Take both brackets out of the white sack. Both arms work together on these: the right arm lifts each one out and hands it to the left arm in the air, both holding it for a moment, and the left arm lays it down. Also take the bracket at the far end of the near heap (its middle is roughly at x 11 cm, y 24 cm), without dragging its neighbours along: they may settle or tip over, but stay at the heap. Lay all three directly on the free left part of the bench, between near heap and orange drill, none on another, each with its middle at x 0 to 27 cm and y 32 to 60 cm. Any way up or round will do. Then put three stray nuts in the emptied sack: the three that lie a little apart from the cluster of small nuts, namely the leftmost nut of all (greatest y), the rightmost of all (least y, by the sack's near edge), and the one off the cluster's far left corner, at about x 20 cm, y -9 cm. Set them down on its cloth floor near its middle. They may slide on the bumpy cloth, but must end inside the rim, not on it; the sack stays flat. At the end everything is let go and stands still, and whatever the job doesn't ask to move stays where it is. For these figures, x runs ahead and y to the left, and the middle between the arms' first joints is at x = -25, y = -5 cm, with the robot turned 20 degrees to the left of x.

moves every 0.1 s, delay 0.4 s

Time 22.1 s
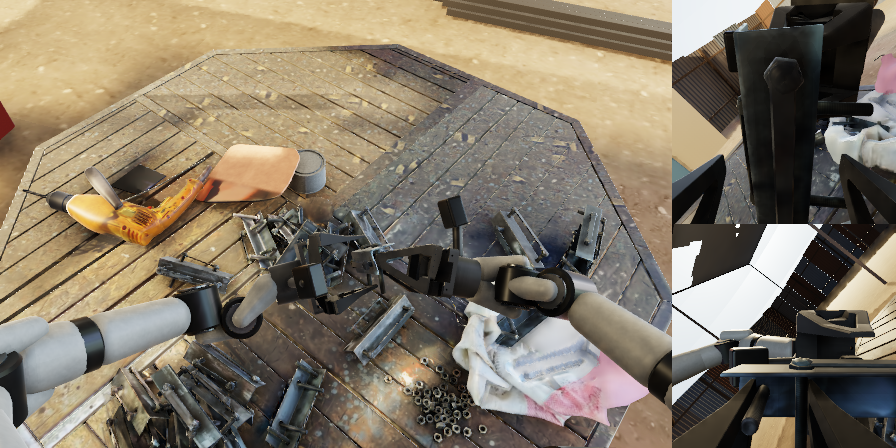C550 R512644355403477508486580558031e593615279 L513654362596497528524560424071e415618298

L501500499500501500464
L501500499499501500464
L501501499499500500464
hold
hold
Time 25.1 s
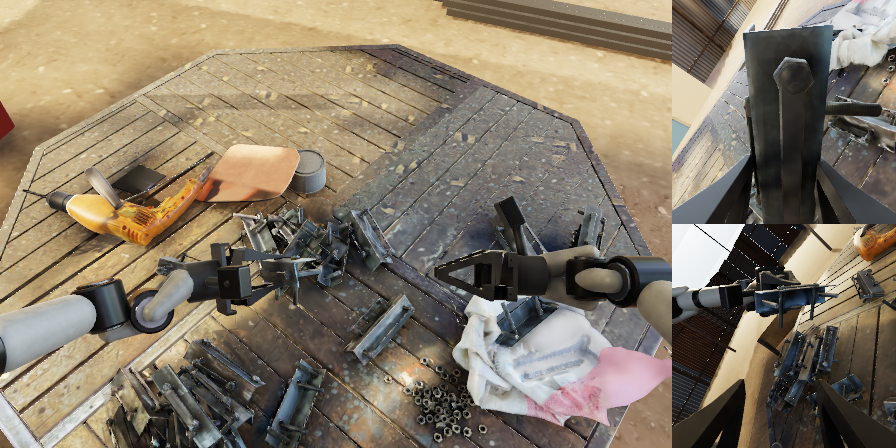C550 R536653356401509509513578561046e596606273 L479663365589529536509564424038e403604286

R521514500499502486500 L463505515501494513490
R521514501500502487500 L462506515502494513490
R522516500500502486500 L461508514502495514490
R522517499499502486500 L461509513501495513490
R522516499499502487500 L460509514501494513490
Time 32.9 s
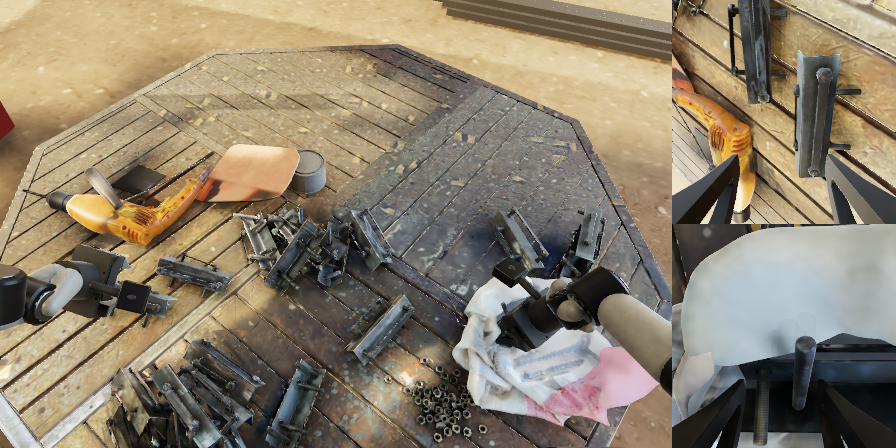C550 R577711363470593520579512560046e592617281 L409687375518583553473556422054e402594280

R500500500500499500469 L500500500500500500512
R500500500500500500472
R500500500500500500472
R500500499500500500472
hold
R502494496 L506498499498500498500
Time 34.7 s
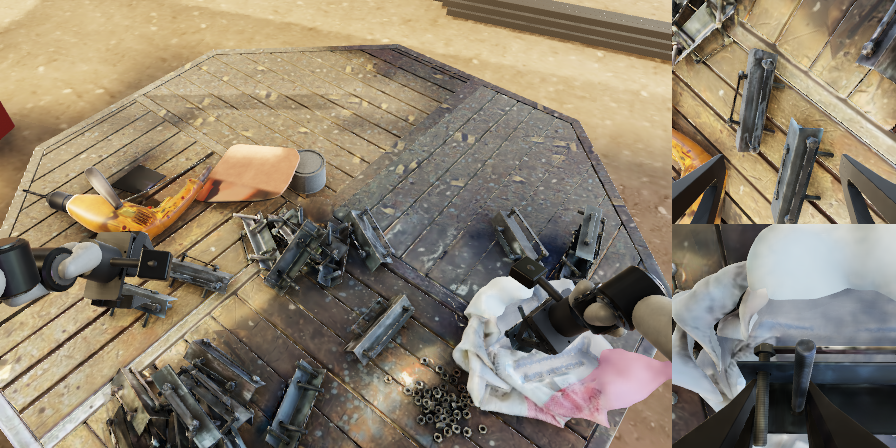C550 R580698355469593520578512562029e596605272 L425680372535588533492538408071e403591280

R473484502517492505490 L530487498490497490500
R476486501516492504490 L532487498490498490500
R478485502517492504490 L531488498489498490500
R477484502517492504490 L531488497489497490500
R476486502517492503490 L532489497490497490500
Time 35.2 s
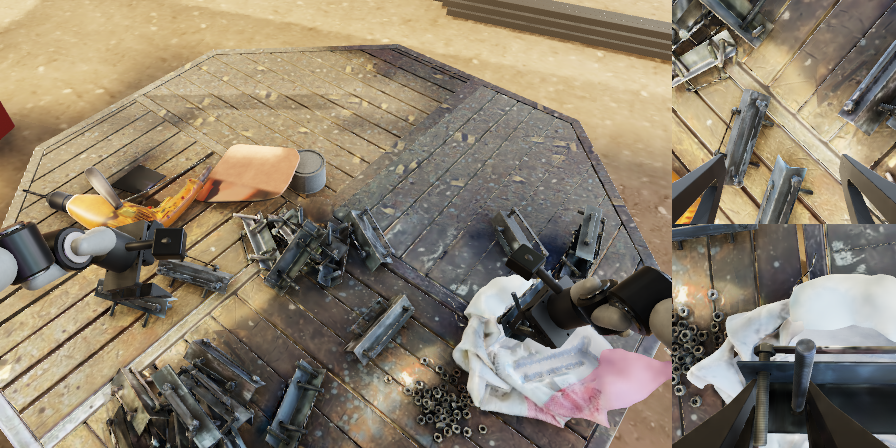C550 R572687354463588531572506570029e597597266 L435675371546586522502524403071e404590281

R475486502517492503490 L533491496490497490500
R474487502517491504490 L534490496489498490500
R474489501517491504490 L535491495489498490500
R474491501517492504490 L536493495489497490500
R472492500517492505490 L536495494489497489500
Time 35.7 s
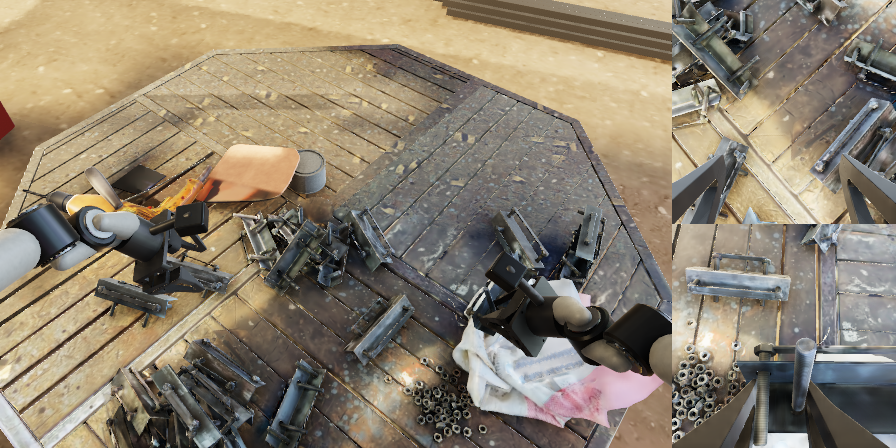C550 R558680355450572548560490579029e597595261 L449670370559580511511505401071e406591284

R470494501517491505490 L537495493489498489500
R468495501517490505490 L536495494489498490500
R469497501517491505490 L538496494489498490500
R471496502517492505490 L539496494489498489500
R470495502517491506490 L539497493488497489500
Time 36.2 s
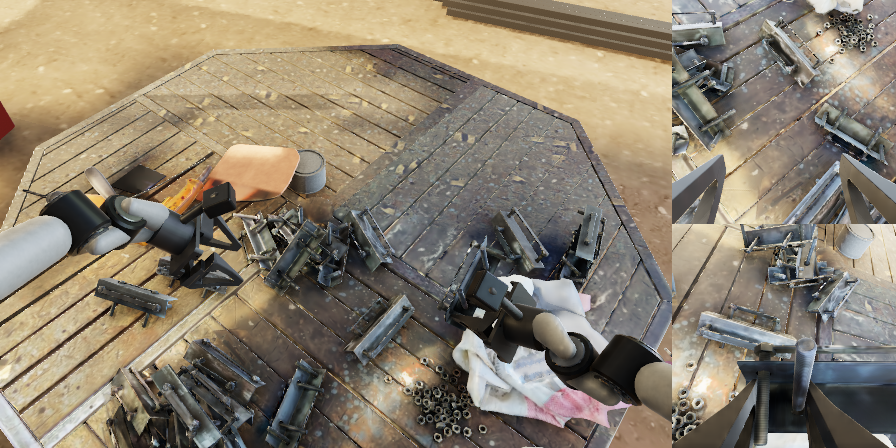C550 R544676355435550558548468582029e598599262 L466665368573568501517482403071e408593289

R470495502518491506490 L538497493488497489500
R469495502518491506490 L539496493489498489500
R471496501516492506490 L537497494490498490500
R481495502510495504490 L525499495493498494500
R483495502509496504490 L520499496495498495500
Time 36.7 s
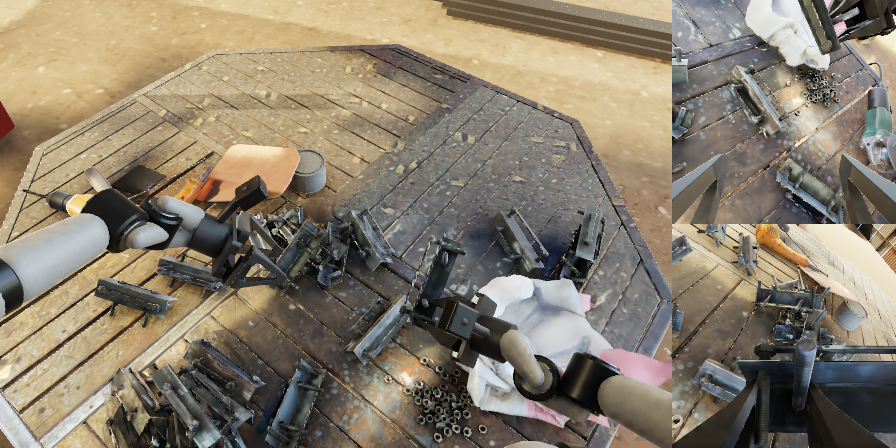C550 R529675355423528557538448577029e598610267 L483662365585553493517461410071e411597293

R484494502511496503490 L519497498495498495500
R483494502510495504490 L520498497494499495500
R486495500507496504490 L517498497495500496500
R490494502507498503490e498517500 L513499499497499496500
R492494502506498503490e499516498 L511499500498499497500
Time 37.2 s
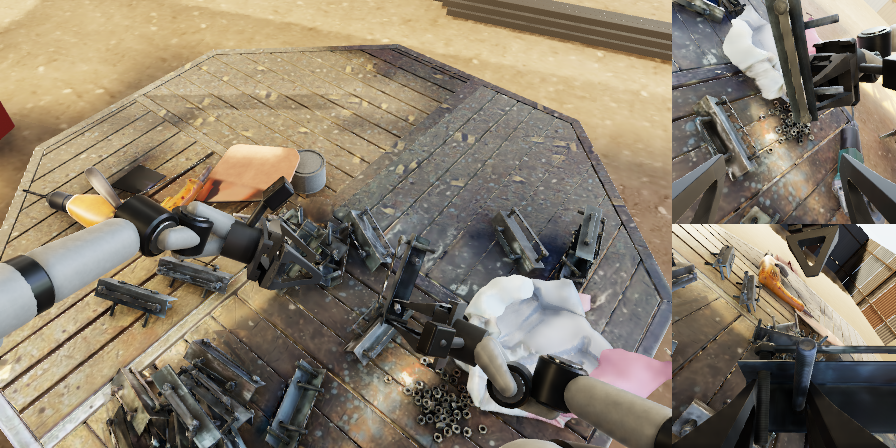C550 R520675354416514553533437570029e596621271 L494661364590542491515449415071e414600296

R491495500504498503490 L509500499498499497500
R491498498503497502490 L509498500498499497500
R494496501504498501490 L508499500498499498500
R494494502504499502490 L508499500498499498500
R494494502504499502490e499513497 L508499499498499498500
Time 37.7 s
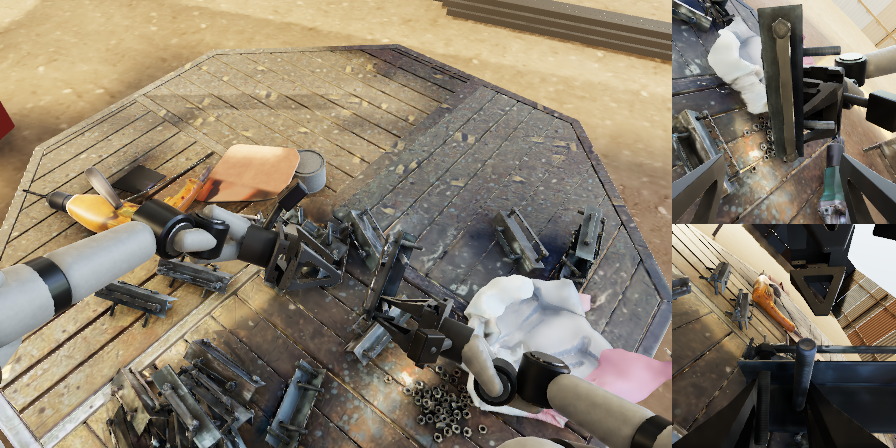C550 R515675354413505548532430564029e594629272 L501661362593536489513443419071e415603298

R495494502504499502490e499514496 L506499499
R496496500 L505499499
R495498497 L504499499
R497495500 L503499500
R497493501 L503499500
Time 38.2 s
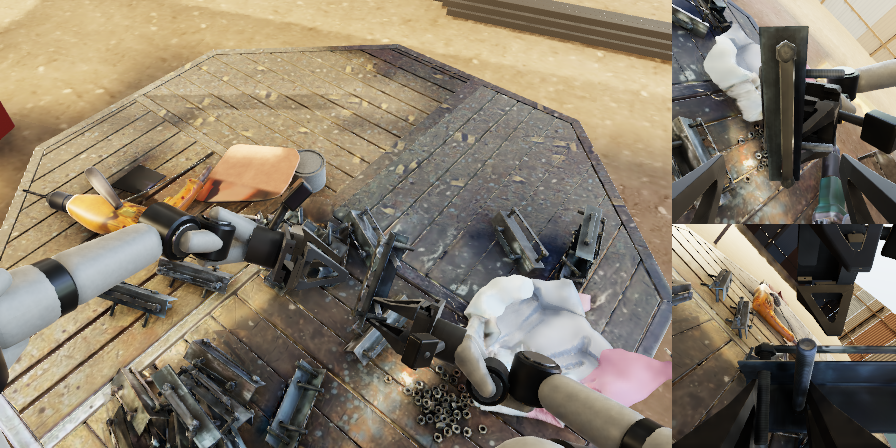C550 R513674355412502547531427561029e594633272 L503660363594533490513441421071e416604299

R497493501 L503499500
R498494501 L502500500
R498494501
R499496501
R499497500
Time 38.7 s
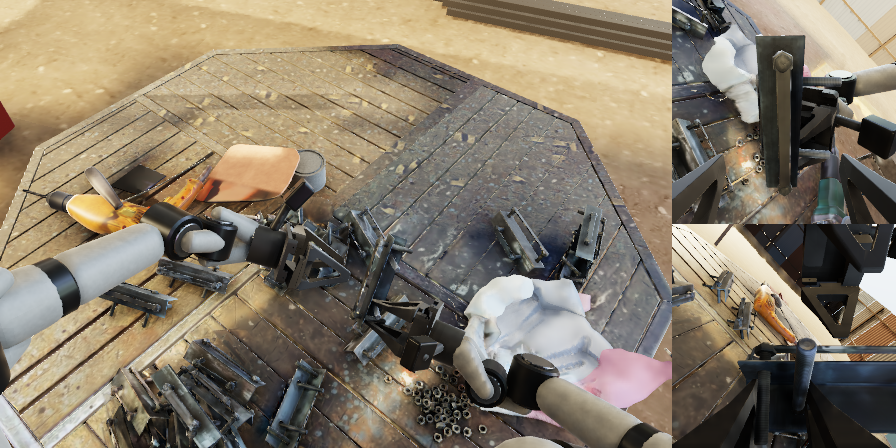C550 R512675354411502546531428562029e593634272 L504660363594533490513440421071e416604299

R500499501
hold
hold
hold
hold
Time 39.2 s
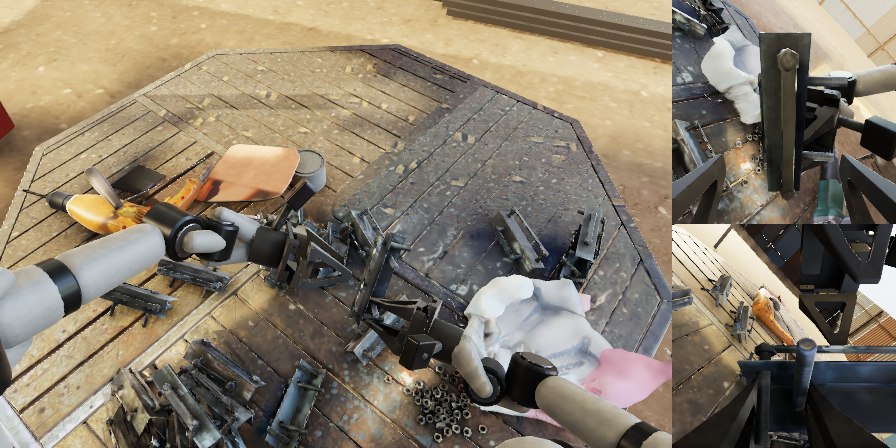C550 R512674354411500546531427561029e593634272 L504660363594533490512440421071e416605299

L509503498
L517507497
L516505496
L515504496
L513504498
L512504498
L509504498
L507503499
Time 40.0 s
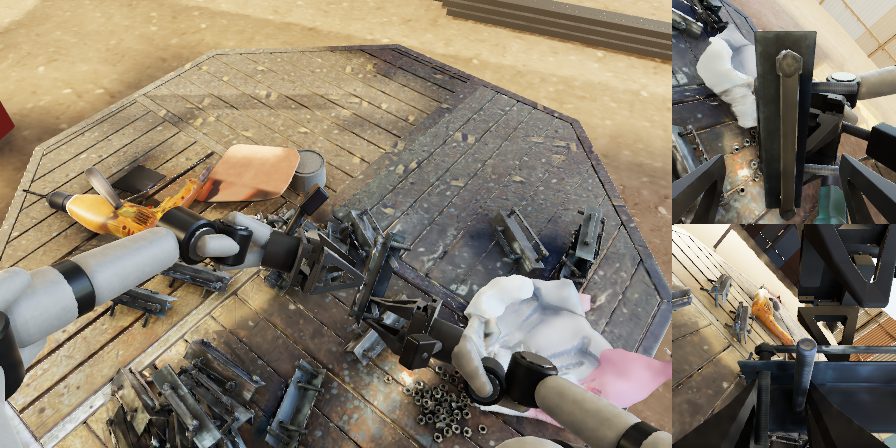C550 R512674354411500546531427561029e593635272 L509662362594533490513440421071e418606301

L508503499
L508502500
L508503500
L507503500
L504503501
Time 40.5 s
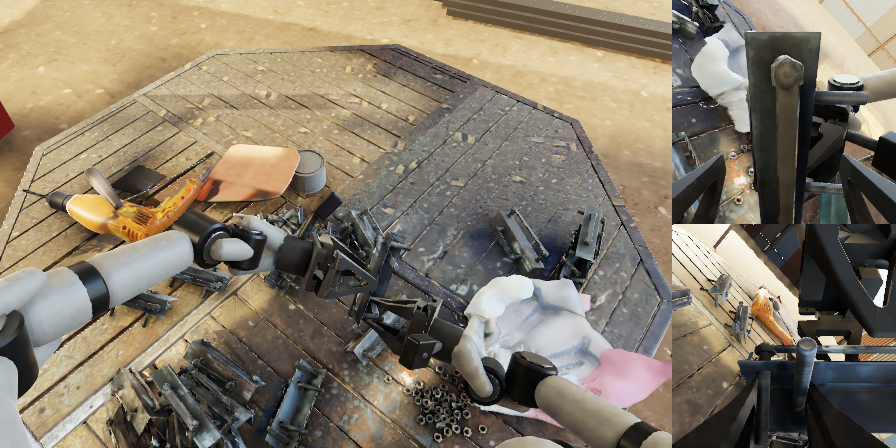C550 R512674354411500546531427561029e593635272 L514663361594533490512440421071e420608302

L501501501
hold
L499500502
L499500502
L499500502
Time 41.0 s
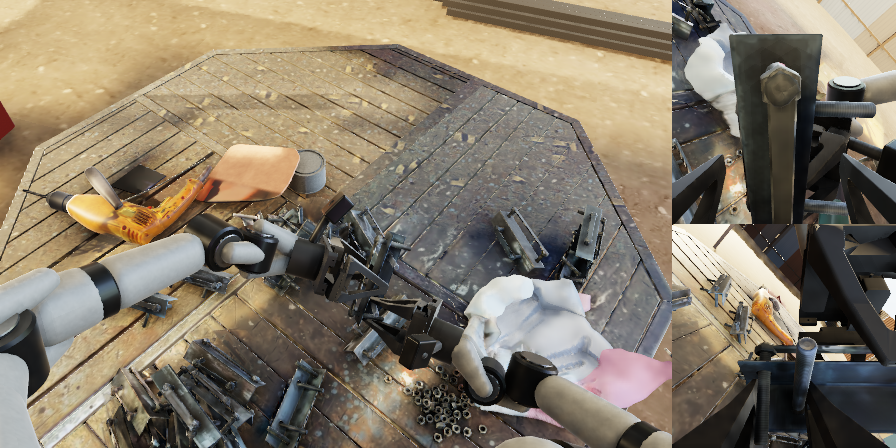C550 R512674354411500546531427561029e593635272 L518664360594533489512440421071e421609303

L499501502
hold
hold
hold
hold
L500500499499500500460
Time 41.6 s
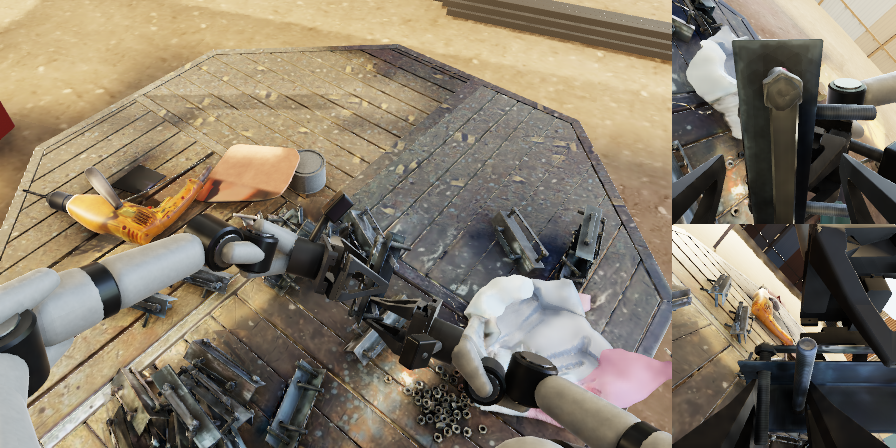C550 R512674354411500546531427561029e593635272 L518664361594532490512440421071e421609303

L500500500499500500460
L500500500499500500460
L501500499500501500461
L501499498500501500465
L501499498500501500465
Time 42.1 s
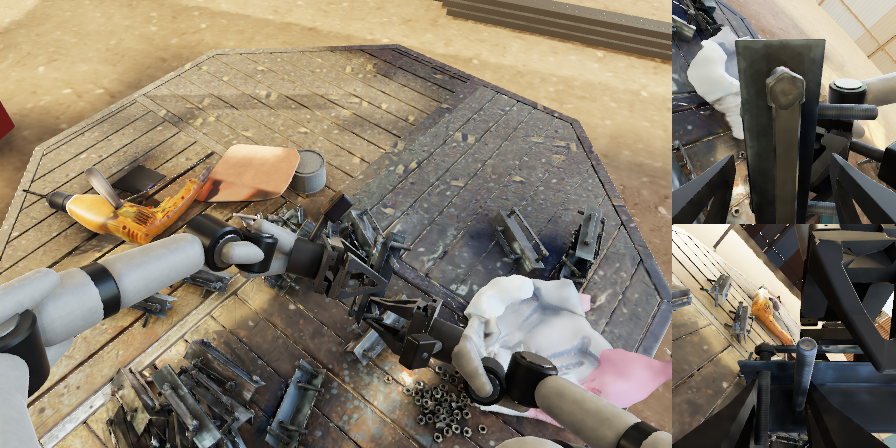C550 R511674354411500546531427561029e593635272 L517664361594533491513440421039e421609303

L501499498500501499465
hold
hold
hold
hold
R501500500499500500514
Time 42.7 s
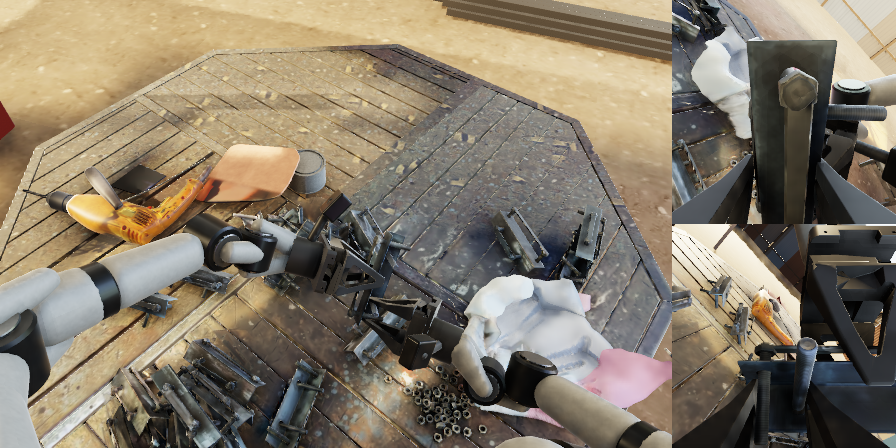C550 R511674354411500545531427561029e593635272 L517665361594533491513440421036e421609303

R501500500499500500512
R500500500500500500511
R499501499
R500502499 L500499502
hold
hold
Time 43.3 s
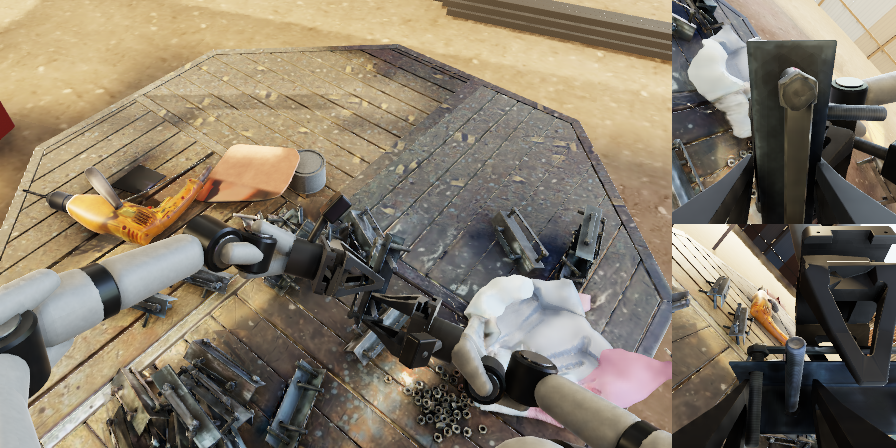C550 R511673354411500546532427561039e593634272 L517665361594532490512440421036e421609303

R510501494 L487496502
R520501488 L475492503
R526502487498501498500 L462492506502500504490
R525506488495502495500 L456497508505500507490
R520505487495502495500 L460497506506501506490
R511508490493502493500e507483490 L463498504508503507490
R506508496491503491500e506484492 L464499504510504509490
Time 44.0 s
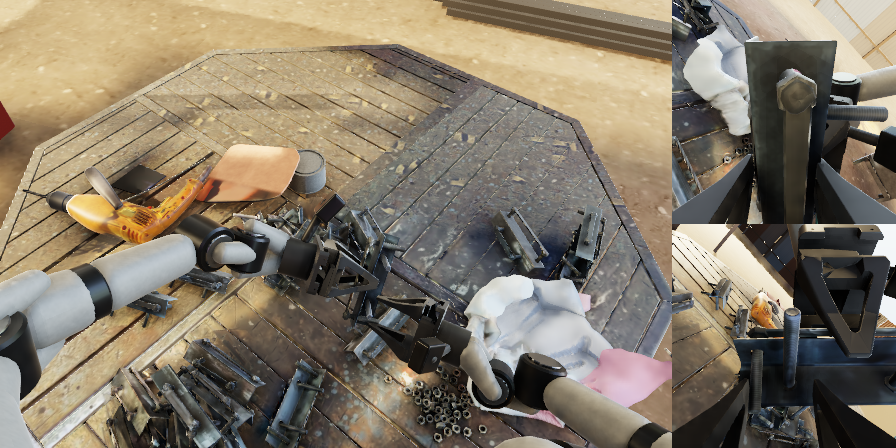C550 R516673352411500545531427561040e595632270 L513663360594532489511440421036e419608301

R501509496491502492500 L468499505510503508490
R502512494491502492500 L467498505510503507490
R502512495491503490500 L465500503510504509490
R502507497492502491500 L467500504509503508490
R502507497492502491500 L466499506510503508490
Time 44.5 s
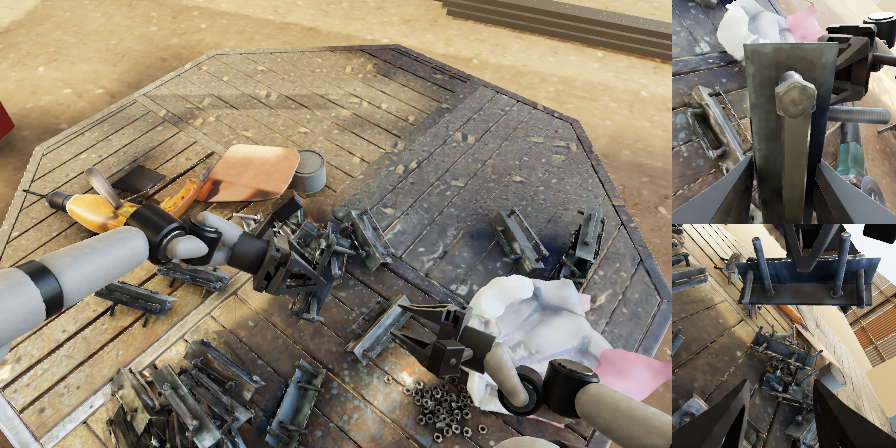C550 R523675349414516549525430567040e599622266 L492666362587548490516452414036e413601296

R502510496491503491500 L465500504511504509490
R501508495492502492500 L466501504509503509490
R502507496492502491500 L466500504509503508490
R502509496491503490500 L465499505511504508490
R501508496492502492500 L465500505510503508490
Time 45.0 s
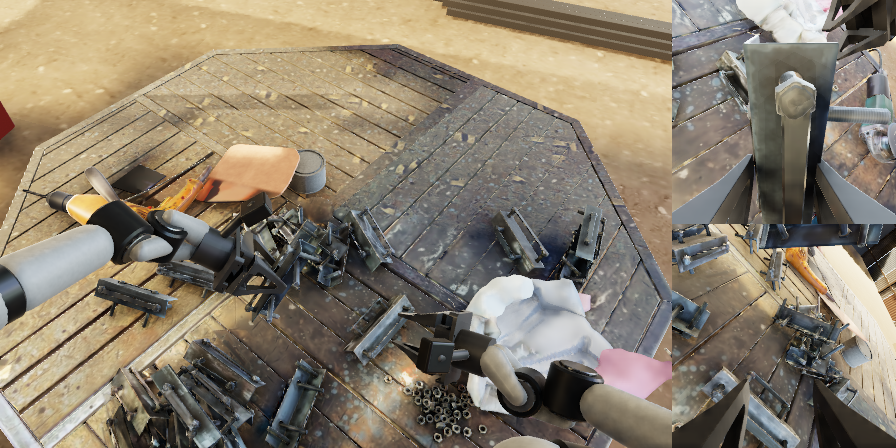C550 R523679348420533549519436574040e599615265 L478669362579560492516467407036e410597292

R502508496492502492500 L464500505509502509490
R503509495491503491500 L463501505510503510490
R501507495492502492500 L465500506510503509490
R501507496492502492500 L464501506510502508490
R502509495491503491500 L461502507511502509490
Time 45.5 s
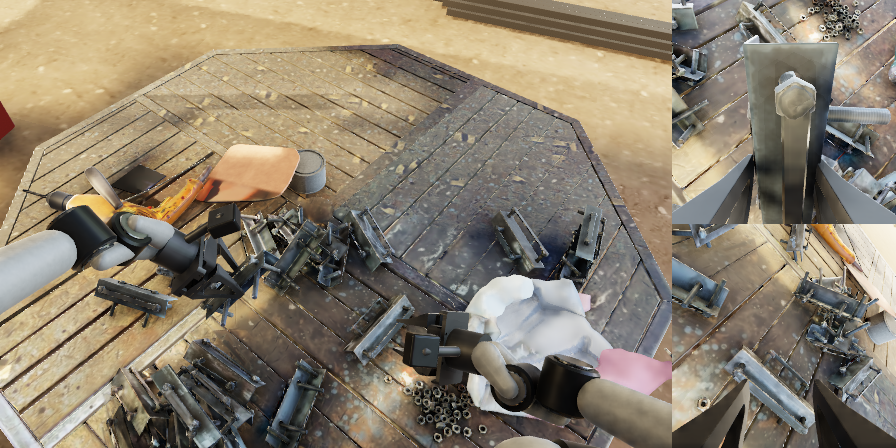C550 R524682347428551548513443581040e599610264 L462672362569573496513483402036e407593287

R500507495491503492500 L461503506510502509490
R499507495491502492500 L460503507510502509490
R498509496491502492500 L461504507510503509490
R497509495492502493500e495498509 L461505506510502509490
R496509496492502493500e494499511 L460507505510501509490
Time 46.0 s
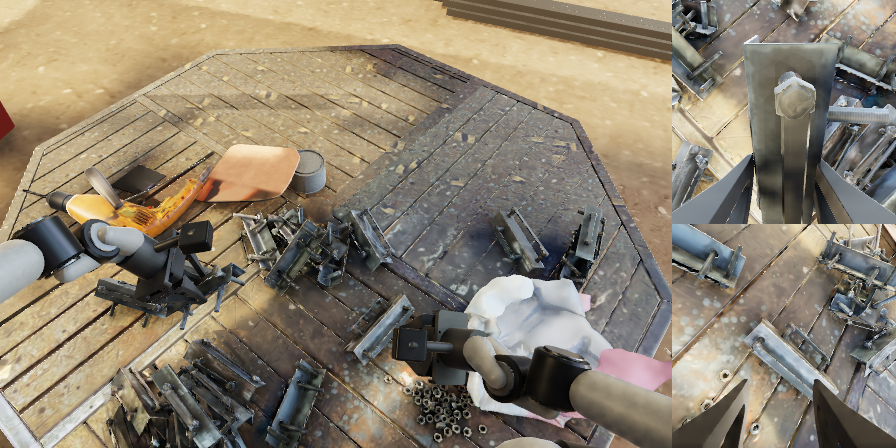C550 R526686346440567543510452587040e599607264 L447675362557582502507498400036e404591282

R498508500493502492500 L460509504510502508490
R498506503494502492500 L459510504509502509490
R497512498492502492500 L458511504509502509490
R496513498491502492500 L460511504509502508490
R496514498492502492500 L459512504509502508490
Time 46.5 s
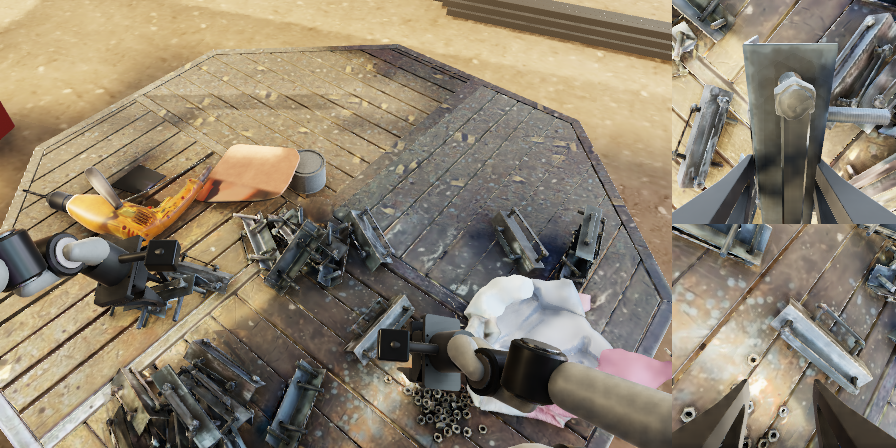C550 R526691344452581535508464593040e597608268 L430679363544589513499515401036e402591279

R497509498495501495500e493501512 L472507502506501506490
R497510497495501495500e492501513 L473507502506501506490
R499511501494502493500 L469508505508502507490
R496513502493502492500 L460512505509502508490
R495510498494500496500 L474506504506501505490
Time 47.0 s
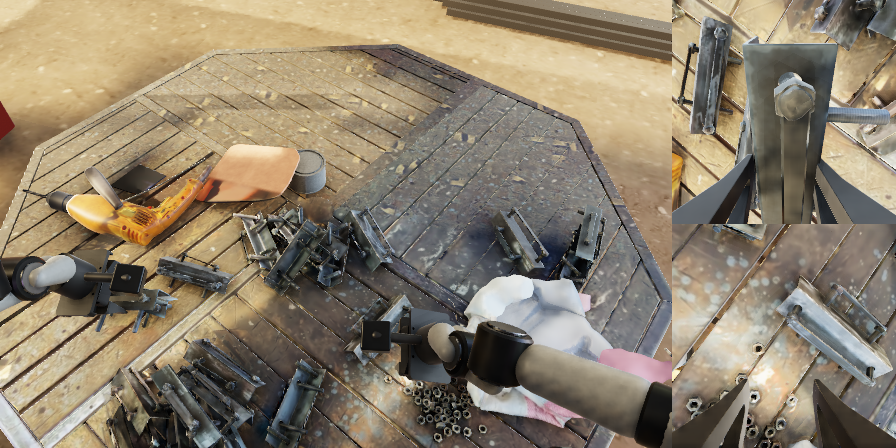C550 R525696344466590527507474596040e595612274 L412686364532592523491527404036e401593278

R495511497494500495500 L477507504506501504490
R498514498493502493500 L472507507509502506490
R496516498492502492500 L462513505509502508490e503511508
R495510498495500495500 L475509502505501505490e503507507
R496510499495501495500 L484514503504501504490
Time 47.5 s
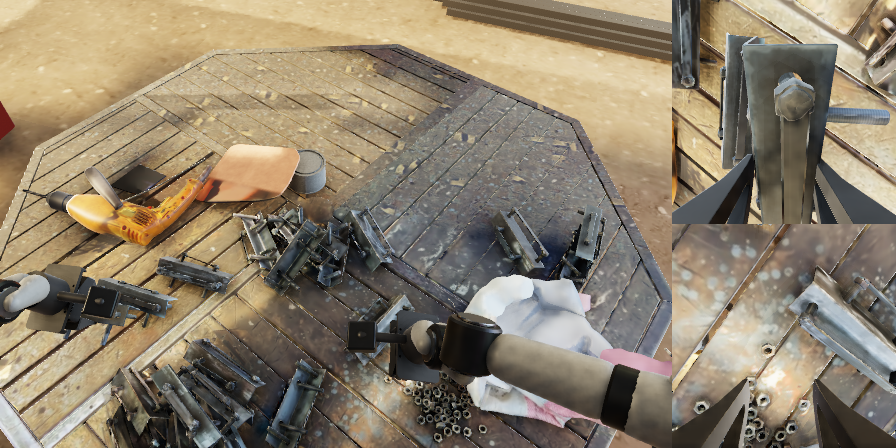C550 R524700344476595520508482598040e591615281 L399692364523592530483535408036e400597279

R499512498493502493500 L489518508506502503490
R497514497493502493500 L485521506505502503490
R495509498495500495500 L485519500503501503490
R497507499496500496500 L490514501
R500507498496501496500 L496508507
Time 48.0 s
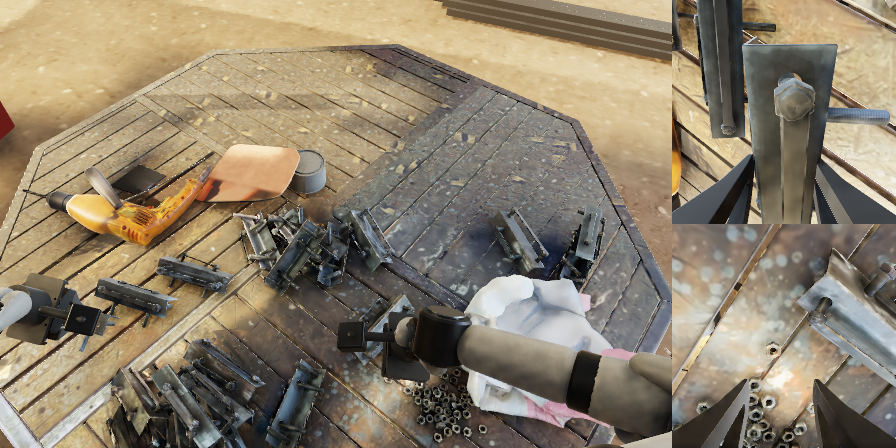C550 R524706345487599511510490599040e586619287 L388699365516591539477542412036e401601282

R500507498497501497500 L498507507
R499506497497500498500 L498507504
R500505497497500498500 L498505503
R500504497498500497500 L497502504
R500504498498500497500 L497500505
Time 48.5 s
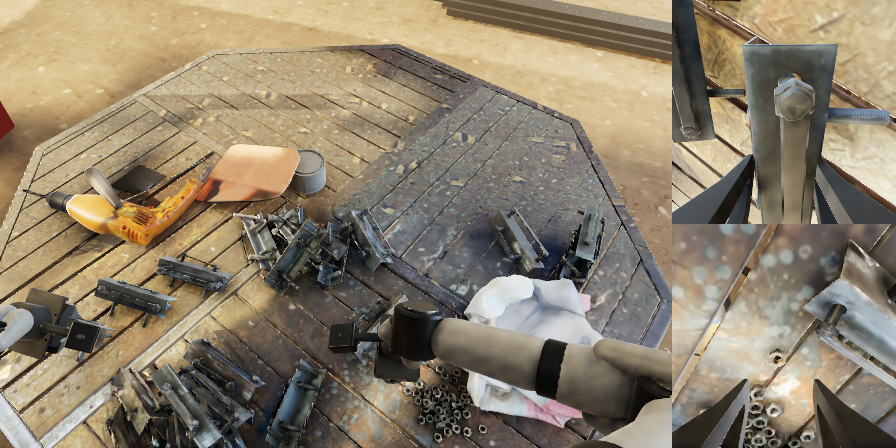C550 R523710345495600504512496599040e580621293 L384708365514590541474544414036e402609285

R499503498 L496501504
R501503498498501498500 L497501504
R501504497 L497503502
R501504497 L498501502
R501503497 L498501501
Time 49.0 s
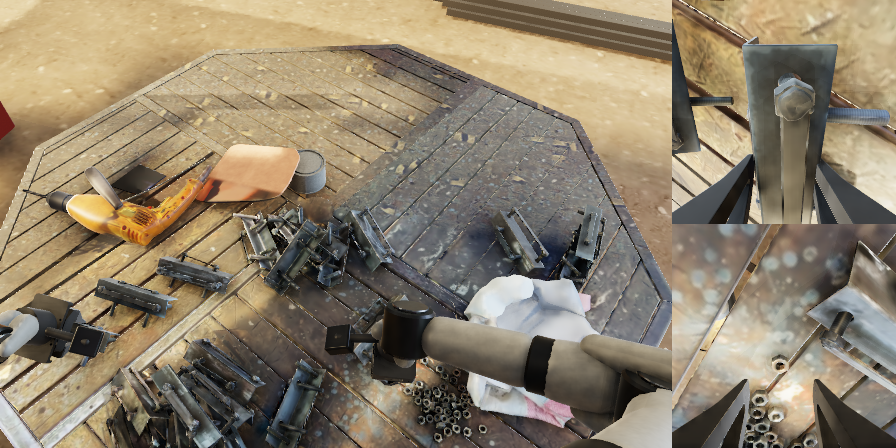C550 R523711345498600502512498599040e578622294 L384712365514590541474544414036e403612287

R501503497
R501503496
R501502496 L498500500
R501502497
R500501499
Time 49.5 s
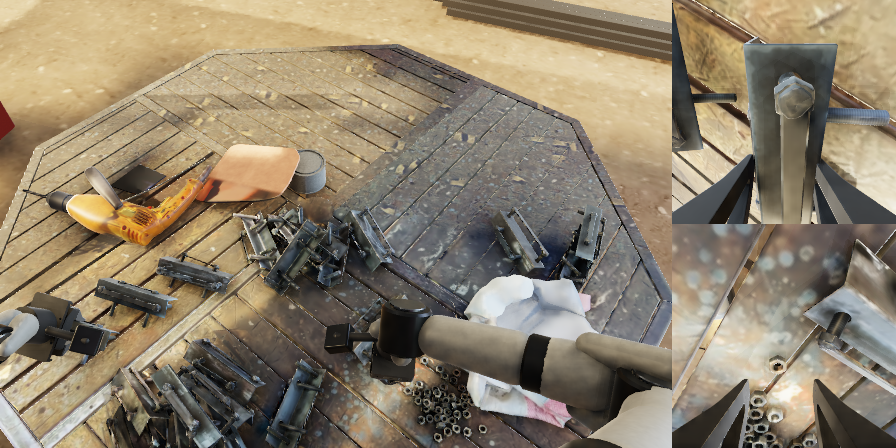C550 R523712345499600501513499599040e577623295 L383712366514589543474545414036e404613288

hold
R500503500499501500488 L499500500500500501520
R500506500500502500488 L499500500500500501520
R500506500500502500494 L499495498500500500518
R499506500 L498490496
R500505502500502500500 L496482491
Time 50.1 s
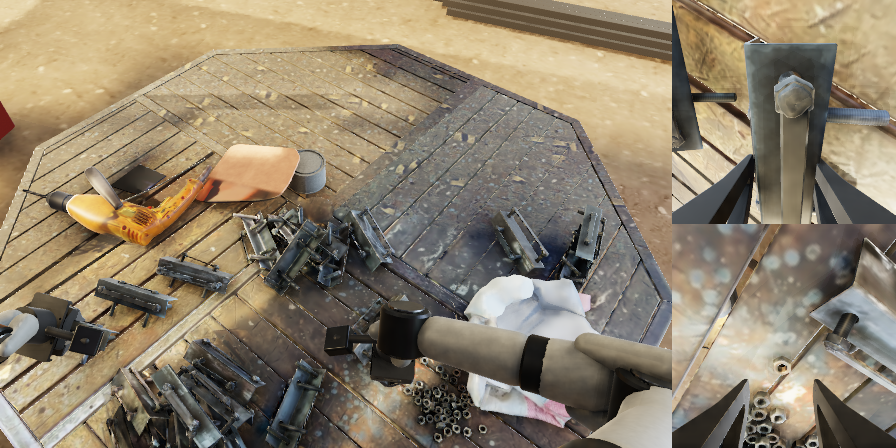C550 R523712344500600500513500599034e577623295 L383713366514589543474545415036e403613287

R499505502501503500500 L493475490
R499505502 L493467491
R498505501 L495462491
R499503502 L497467493
R499502502501502501500 L499467496
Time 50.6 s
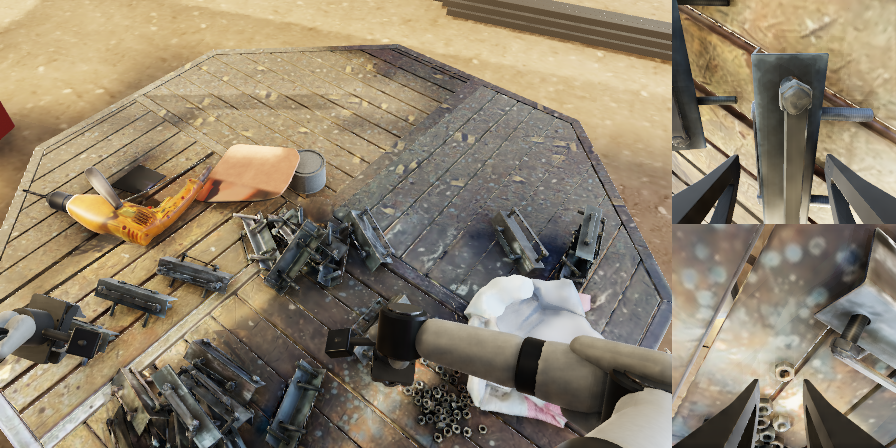C550 R524715344501600500516500599027e576625295 L384708363515589542473545415053e402608284

R499502502 L503469496
R499503501 L506470497
R499503500 L502475499
R499502501 L501482497
R499502501 L501487496
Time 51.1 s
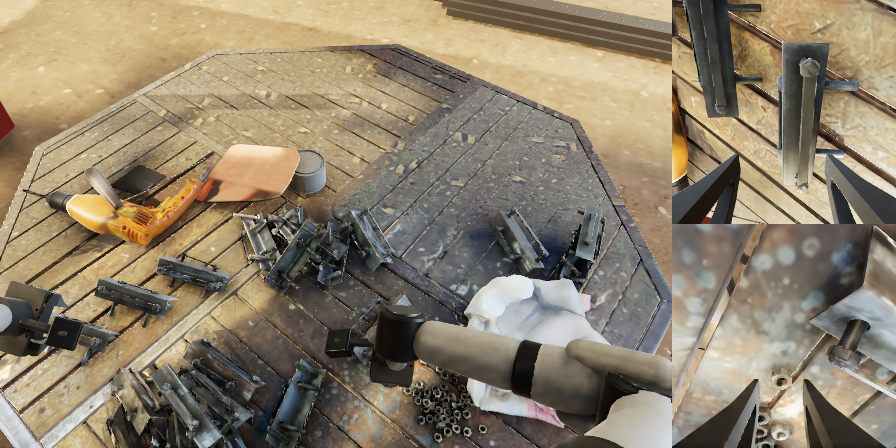C550 R524717344500600500518500598027e576627295 L384694360515589543473545415053e399597277

R499502502500501500500 L501488497
R499502501 L500489498
L500492497
L500494497
L500495497
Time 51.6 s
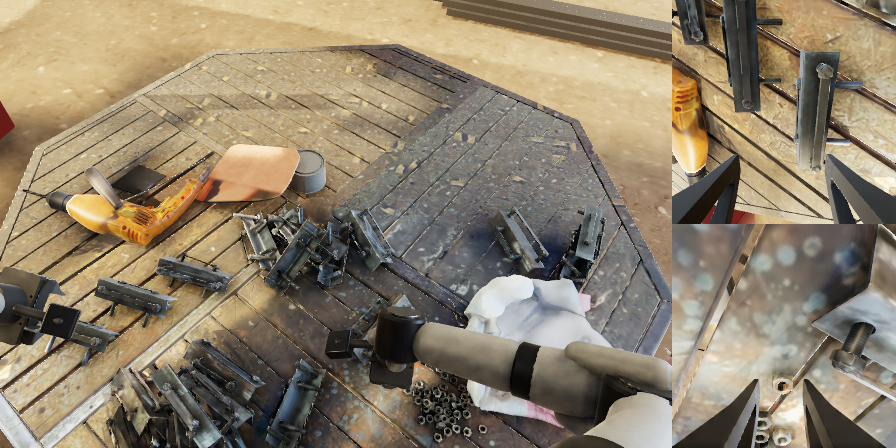C550 R523718344500600500518500598027e576627295 L386684360514589543473546415053e399590272

R499501501 L500494498
R500501501501501501500 L500494497
L499495497
L499498497
L499500498
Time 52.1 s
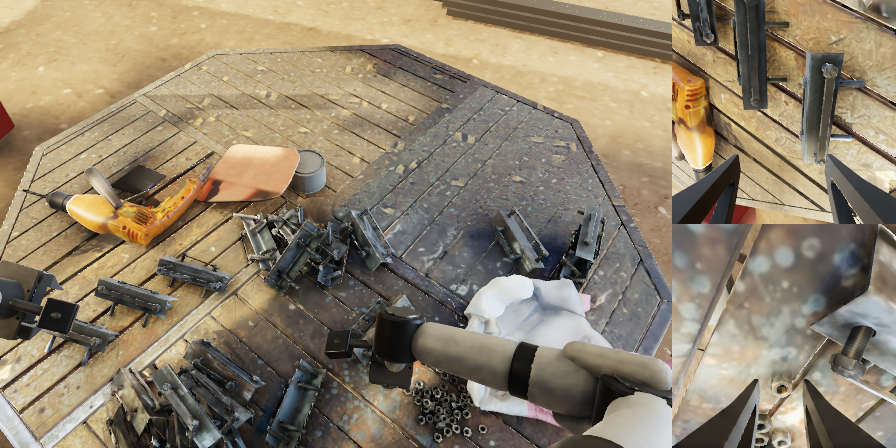C550 R523718344500600500519500598027e576628296 L387680360514589544473546415053e399588270

L499500498
L499500498
L499500498
hold
hold
hold
